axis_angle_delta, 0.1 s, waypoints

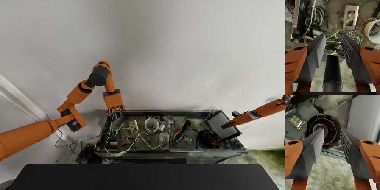R 365 -524 229, 21 5 -98, 27 -96 1, 28. L 408 152 288, 0 0 -100, 35 -94 0, 27. Base. Camera 56 0 795, 73 0 -69, 0 -100 0

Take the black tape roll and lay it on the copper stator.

done
